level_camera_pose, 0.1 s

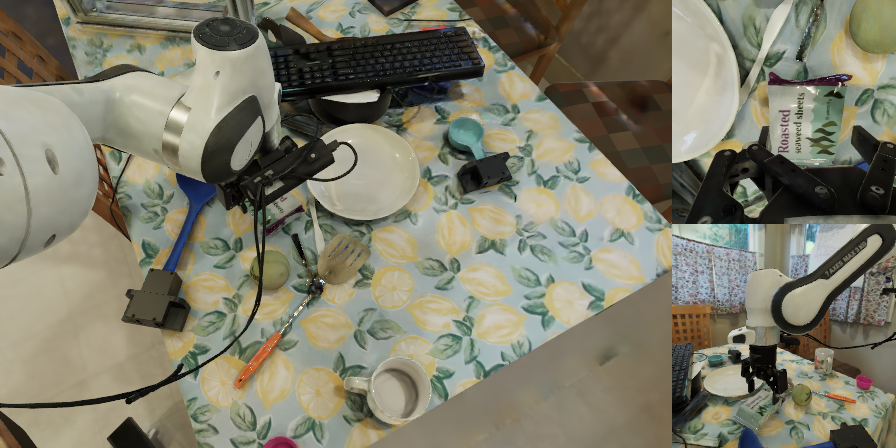R -123 659 387, -1 100 0, -77 -1 -63, 83. Camera 717, 0 89 45, 100 0 0
R469665347499600500423499437083

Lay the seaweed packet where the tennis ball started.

R470668348500600500423500436083
